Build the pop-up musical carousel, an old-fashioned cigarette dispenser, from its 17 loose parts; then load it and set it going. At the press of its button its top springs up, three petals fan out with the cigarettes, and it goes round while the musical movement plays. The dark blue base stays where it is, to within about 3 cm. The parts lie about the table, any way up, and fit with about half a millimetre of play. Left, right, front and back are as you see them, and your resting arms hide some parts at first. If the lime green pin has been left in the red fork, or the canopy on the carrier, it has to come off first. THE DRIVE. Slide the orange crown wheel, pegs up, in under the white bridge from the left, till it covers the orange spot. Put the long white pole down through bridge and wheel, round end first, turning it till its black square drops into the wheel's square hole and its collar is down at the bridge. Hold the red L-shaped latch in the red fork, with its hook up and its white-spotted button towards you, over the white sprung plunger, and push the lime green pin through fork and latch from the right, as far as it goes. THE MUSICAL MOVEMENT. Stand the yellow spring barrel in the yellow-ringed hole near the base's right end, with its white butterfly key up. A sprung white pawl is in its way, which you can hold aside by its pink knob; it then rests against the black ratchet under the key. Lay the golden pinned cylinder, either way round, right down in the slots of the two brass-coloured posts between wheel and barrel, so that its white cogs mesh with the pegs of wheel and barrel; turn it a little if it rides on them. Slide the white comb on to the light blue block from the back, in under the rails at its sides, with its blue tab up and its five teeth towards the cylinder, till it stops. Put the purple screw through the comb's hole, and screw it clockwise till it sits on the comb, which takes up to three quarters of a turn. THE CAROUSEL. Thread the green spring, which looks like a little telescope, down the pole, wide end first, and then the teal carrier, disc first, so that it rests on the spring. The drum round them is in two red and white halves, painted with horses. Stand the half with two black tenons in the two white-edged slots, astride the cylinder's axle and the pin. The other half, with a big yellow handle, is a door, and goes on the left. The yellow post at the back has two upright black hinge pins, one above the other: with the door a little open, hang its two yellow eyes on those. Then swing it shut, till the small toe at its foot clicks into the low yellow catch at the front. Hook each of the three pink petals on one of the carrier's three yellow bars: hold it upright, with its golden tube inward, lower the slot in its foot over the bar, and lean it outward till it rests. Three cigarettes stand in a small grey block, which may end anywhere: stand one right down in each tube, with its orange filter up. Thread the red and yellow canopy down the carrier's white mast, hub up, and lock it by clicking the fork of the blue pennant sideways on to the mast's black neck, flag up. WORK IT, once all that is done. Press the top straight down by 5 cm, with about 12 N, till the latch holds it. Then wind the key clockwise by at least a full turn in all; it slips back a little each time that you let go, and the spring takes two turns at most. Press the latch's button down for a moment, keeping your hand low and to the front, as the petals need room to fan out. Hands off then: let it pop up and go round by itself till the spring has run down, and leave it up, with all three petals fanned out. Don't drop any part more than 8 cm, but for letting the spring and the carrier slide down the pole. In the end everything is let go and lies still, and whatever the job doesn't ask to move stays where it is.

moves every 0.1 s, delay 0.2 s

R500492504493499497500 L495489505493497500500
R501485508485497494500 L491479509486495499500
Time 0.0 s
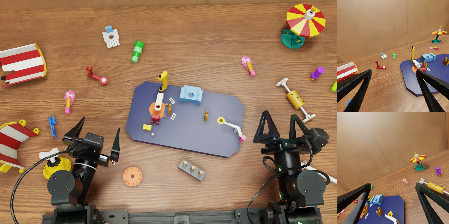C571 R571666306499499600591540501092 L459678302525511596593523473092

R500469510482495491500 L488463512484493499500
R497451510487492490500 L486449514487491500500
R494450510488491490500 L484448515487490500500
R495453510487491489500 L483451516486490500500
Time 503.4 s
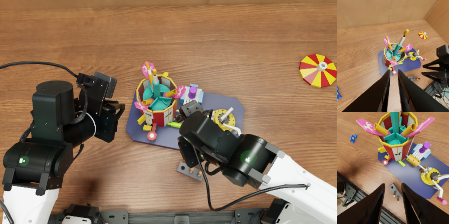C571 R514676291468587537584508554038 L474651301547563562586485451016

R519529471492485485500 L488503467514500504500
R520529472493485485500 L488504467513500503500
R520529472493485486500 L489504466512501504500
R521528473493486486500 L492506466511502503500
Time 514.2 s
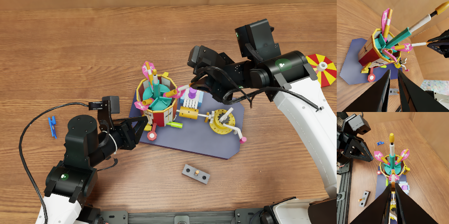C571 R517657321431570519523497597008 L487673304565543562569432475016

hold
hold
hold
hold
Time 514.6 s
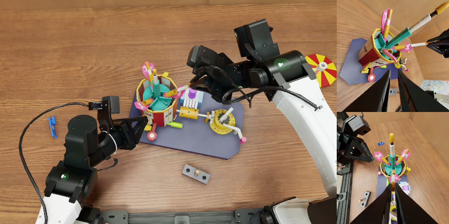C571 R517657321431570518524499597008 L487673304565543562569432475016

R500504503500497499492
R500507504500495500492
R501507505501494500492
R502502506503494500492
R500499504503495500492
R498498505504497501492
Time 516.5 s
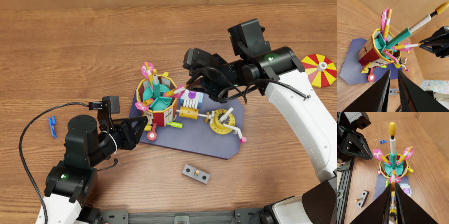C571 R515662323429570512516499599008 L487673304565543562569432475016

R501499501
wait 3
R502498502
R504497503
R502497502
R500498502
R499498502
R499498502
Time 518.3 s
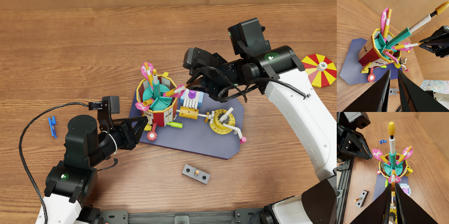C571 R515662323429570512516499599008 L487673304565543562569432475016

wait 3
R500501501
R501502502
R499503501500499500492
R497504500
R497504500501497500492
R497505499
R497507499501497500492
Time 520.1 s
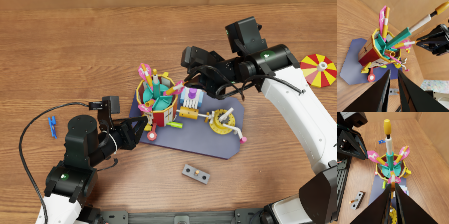C571 R514664326429569513514496599008 L487673304565543562569432475016

R497509494498497499492
R497509494
R498508495
R498508495
R499508495
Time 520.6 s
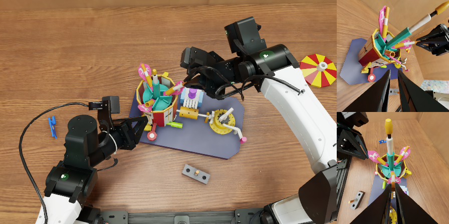C571 R514664326429569512513496599008 L487673304565543562569432475016

R500507497496499499492
R501505500495498498492
R500502502494497498492
R501493508497497499492
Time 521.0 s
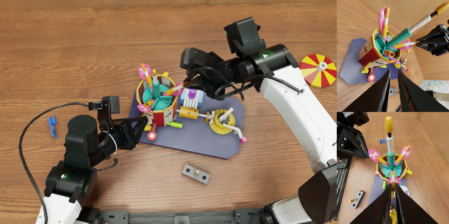C571 R514666324429570508511500599008 L487673304565543562569432475016

R502492508498497499492
R503491509499498499492
R502493507
R500494505501499500492
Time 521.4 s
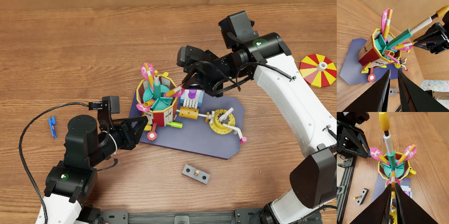C571 R513666326431572501507505600008 L487673304565543562569432475016

R500496504
R499497504
R500496502
R500496502
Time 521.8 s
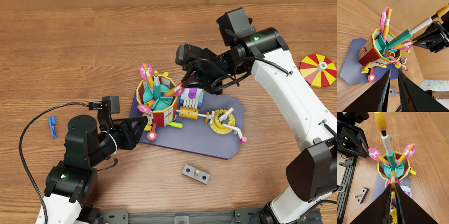C571 R513666326431572500505505600008 L487673304565543562569432475016

R500496502
R500496502
R500496502
R501496502
R500496502
R500496502
R500496502
R501497502
R501497501
R501498501
hold
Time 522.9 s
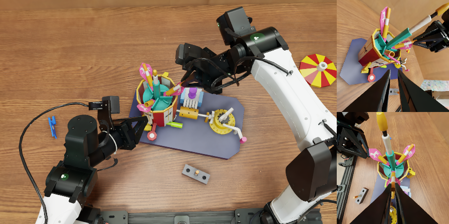C571 R512666327431572500505505600008 L487673304565543562569432475016

hold
hold
hold
R501500500500501500514
R501500500500501500509
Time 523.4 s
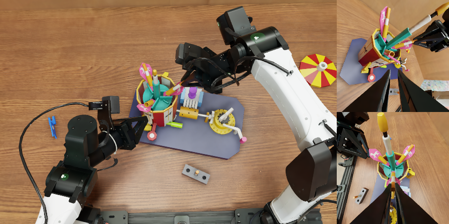C571 R512665327431572500505505600008 L487673304565543562569432475016

R501500500500501500506
hold
hold
hold
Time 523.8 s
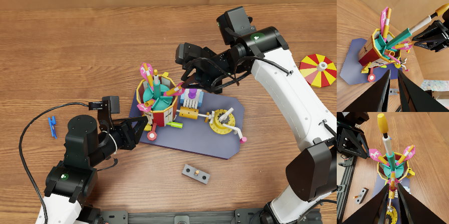C571 R512665327431572500505505600017 L487673304565543562569432475016

hold
R508494500 L507503494499504505500
R515488500 L513507488497508510500
R524478501501501500500 L517507486497511514500
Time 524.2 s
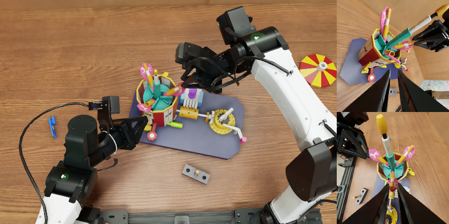C571 R512665327431572500506505600017 L487673304566544561569432475016

R529468506504501501500 L517499490500512515500
R523471505505500502500 L512492497503509512500
R526477507507503502500 L510492498504508510500
R532484506505508501500 L511495497503508510500
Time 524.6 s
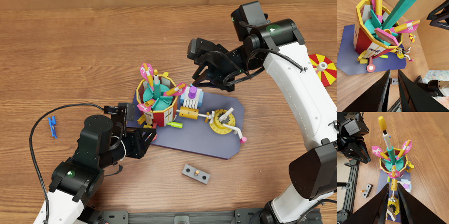C571 R522660327433574501511509599017 L493678297566558548575441469016

R539484504504511500500 L512496495502510511500
R542487499503513499500 L513496495502510512505
R542494496501515497500 L513495495503511512505
R538499496499515497500 L512495497503510511500
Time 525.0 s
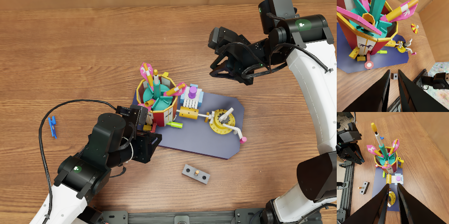C571 R533655330433573513523503597017 L496680293563566540577449462018

R539500496499516497500 L512496496503510511505
R541501495499517497500 L513497495503511512505
R537501495499516497500 L512496496503510510500
R537501493499517497500 L512496497503511510505
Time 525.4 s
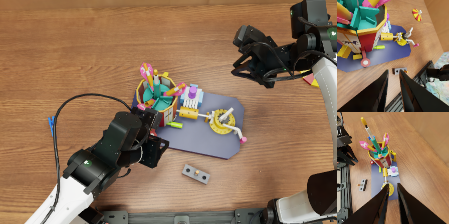C571 R546654330439575525540502592017 L500682289559574531577459452025

R539502491498518498500 L512497496503512511505
R534503491498516498500 L512496497503510509500
R535503490499517498500 L512497497503511510505
R537505487499518498500 L513497496503512511505
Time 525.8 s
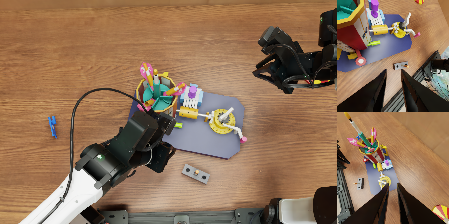C571 R559653328446576536557501582017 L504683286554581524575468441029

R532505488498516498500 L512497497503511509500
R532505486498516498500 L513497497504512509500
R534507485498518498500 L513498495504513511500
R529507486498516499500 L512497497503511509500
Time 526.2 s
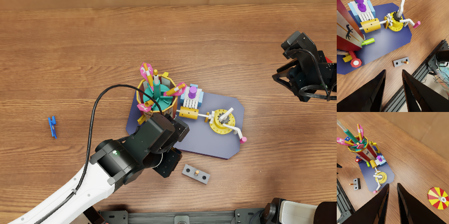C571 R569653325455577545570499571017 L507685283547587518569477432034

R530506484498517498500 L512498497503512509508
R532508481498519499500 L514499496504513510508
R527508484498516499500 L513498497503511508500
R527508482498517499500 L512499497503512509500
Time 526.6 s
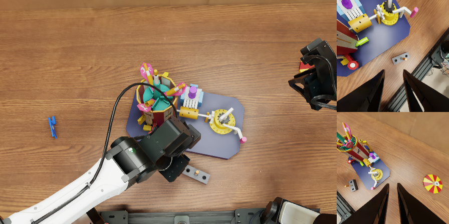C571 R580654321466578553583498556017 L510686280539591512561485422041

R529510480499519499500 L513499496504513510500
R524509482498515499500 L513498498504511508500
R512507488498509499500 L513500497504512509500
R503506495498503500500 L513500496504514510500
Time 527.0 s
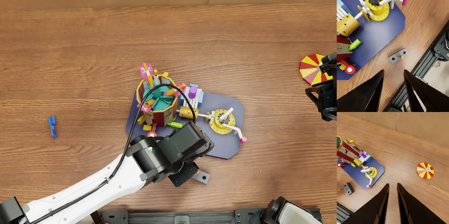C571 R589655316478578559592496539017 L513688277530595509550492414041

R501507496498502501500 L517503493504517512500
R501506497 L517504493504518512500
R501506497 L513502497503513508500
R501504497 L509504502503507504500
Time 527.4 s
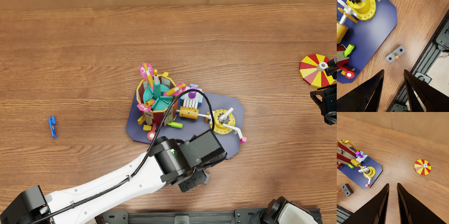C571 R590656315479578559593496537017 L517690273519598506535499406041

R501502498 L507505505502503502500
L506507504
L507508504
L506508503
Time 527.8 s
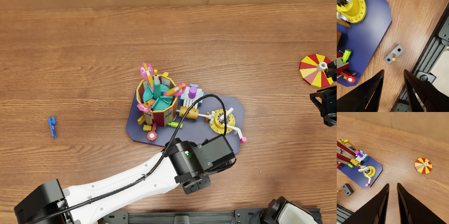C571 R590657314480579558593497537017 L519693273516599506530501404041

L504510501
L502512500
L500513500
L498511499500501503500
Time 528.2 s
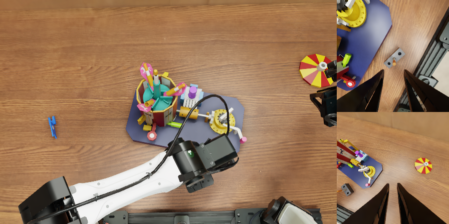C571 R590657314480579558593497536017 L521694274518598508529502404041

L497509499
L498507499
L498506499
L498506499
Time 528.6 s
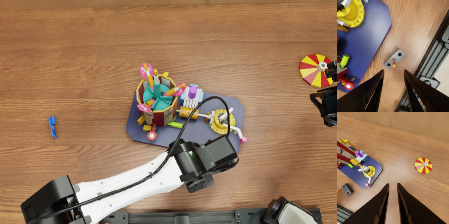C571 R590657314480579558593497536017 L521695274518598508528502404041

L498506499
L499505500
L499503500
hold
hold
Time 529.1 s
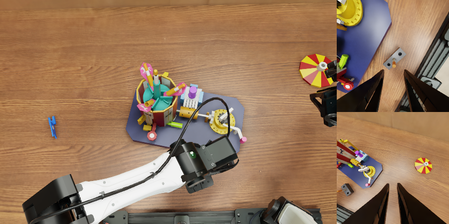C571 R590657314480579558593497536017 L520697274516598507528503404041

hold
L502506501
L503511501499499499500
L501513501
L500512499
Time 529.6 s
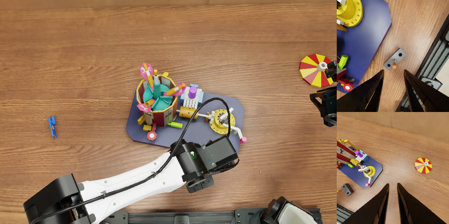C571 R590657314480579558593497536017 L521698274517598508528503404041

L501510500
L501509500
L501508500
L501508500
